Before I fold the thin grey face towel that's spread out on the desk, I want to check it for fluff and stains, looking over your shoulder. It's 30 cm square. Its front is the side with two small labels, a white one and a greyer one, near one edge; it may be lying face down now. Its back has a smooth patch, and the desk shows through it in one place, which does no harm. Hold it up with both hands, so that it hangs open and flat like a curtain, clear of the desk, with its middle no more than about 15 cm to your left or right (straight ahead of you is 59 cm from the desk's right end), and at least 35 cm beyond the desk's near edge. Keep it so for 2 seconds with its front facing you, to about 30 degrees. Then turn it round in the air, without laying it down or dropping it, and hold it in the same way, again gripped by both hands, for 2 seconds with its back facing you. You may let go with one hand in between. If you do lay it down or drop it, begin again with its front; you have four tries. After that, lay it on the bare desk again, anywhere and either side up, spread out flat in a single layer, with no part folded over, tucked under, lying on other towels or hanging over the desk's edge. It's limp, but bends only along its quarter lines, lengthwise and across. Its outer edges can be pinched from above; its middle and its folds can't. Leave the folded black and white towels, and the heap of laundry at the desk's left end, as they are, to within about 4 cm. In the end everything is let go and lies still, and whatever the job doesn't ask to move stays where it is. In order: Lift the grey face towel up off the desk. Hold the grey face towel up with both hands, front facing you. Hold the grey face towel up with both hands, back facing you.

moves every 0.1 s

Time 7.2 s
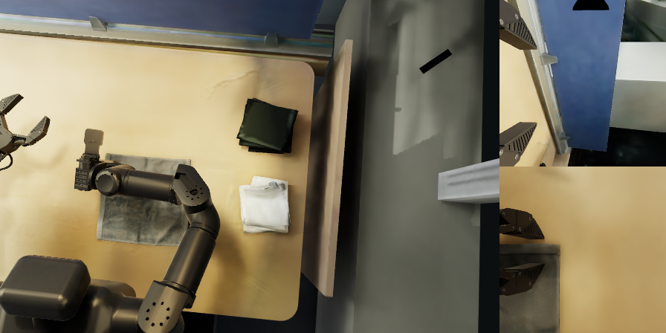C583 R375857300485596522598517491041e465779262 L340807341562509578579495439108e298816207

R499506499
R500507499
R500509499
R500500500
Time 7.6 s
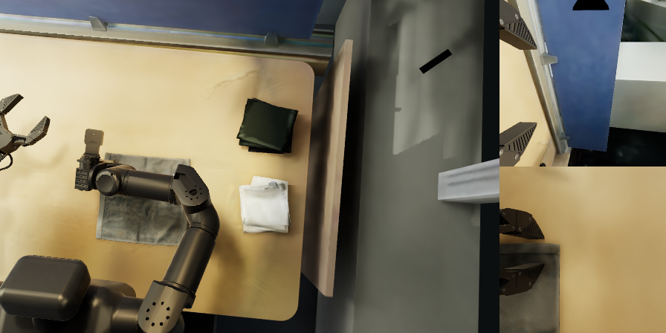C583 R375858300484596522598518491041e464780261 L340807341562509578579495439108e298816207

R500500500
hold
hold
R500502500500500500460
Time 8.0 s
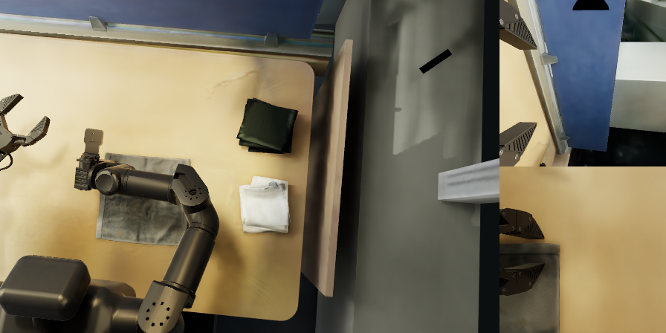C583 R375858300485596522598518491036e464780262 L340807341562509578579495439108e298816207

R500503500500500500460
R500503499500500500470
R503505498500500499488
R505489498503502504492 L503498499500503498500
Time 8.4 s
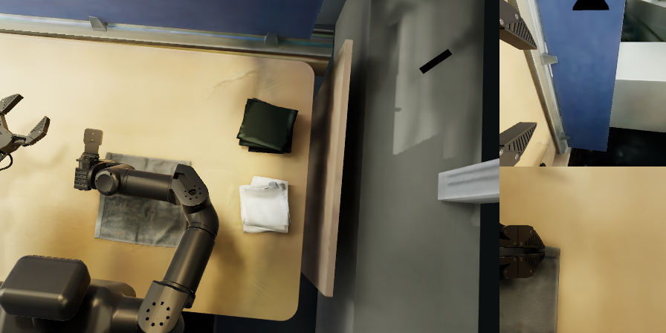C583 R375858300483596523598519491009e465780261 L340807341562508578578494438108e298816208

R507474498506503508492 L505496497501505497500
R508465500509504509492 L505496498502506498500
R508463501510504509492 L506497498502506498500
R509467499508504508492 L506497499502505498500
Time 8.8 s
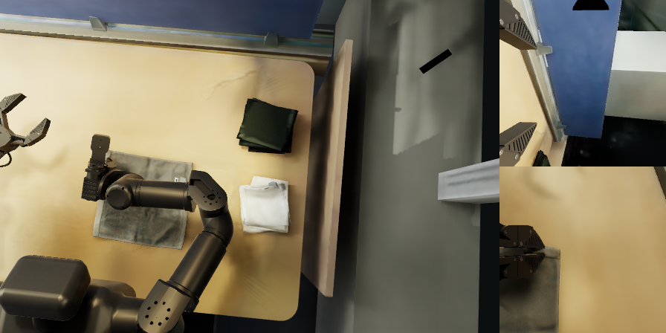C583 R378844301474590536594532489009e476779258 L343805340569504572572494431108e298815210

R511467501508504507492 L507497498501505497500
R512466502509504507492 L507497497501505497500
R513466502509504507492 L506497497502505498500
R515467502509504506492e522491492 L507497498502506498500
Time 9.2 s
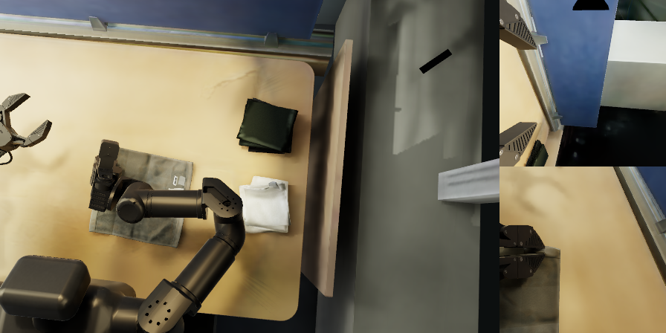C583 R383831302468581548590542488009e486778254 L346804339575500566566493425108e298815212

R515466503509504506492e521490492 L507497498501506498500
R515466504509503505492 L507497498501505498500
R516467504509504505492 L508497497502505498500
R517465505510504505492 L509497497502505498500
